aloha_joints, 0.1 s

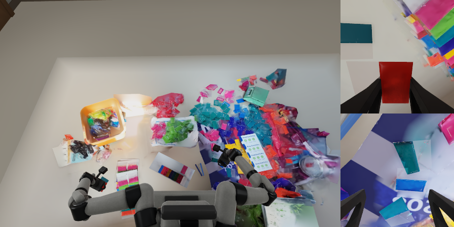R joints -18 57 -35 -98 4 42 -50, 414 -298 94, 5 22 -97, 83 -56 -8, 78. L joints 2 93 -28 -91 43 26 -44, 237 517 99, -2 -22 -98, -44 -88 20, 32. Camera -89 49 1465, 55 1 -83, 0 -100 -2
[0.027, 1.619, -0.487, -1.591, 0.742, 0.451, -0.768, 0.36, -0.316, 0.994, -0.615, -1.702, 0.073, 0.736, -0.873, 0.86]

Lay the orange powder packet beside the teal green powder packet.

[0.055, 1.589, -0.477, -1.559, 0.685, 0.437, -0.711, 0.31, -0.332, 0.939, -0.627, -1.631, 0.013, 0.779, -0.872, 0.87]
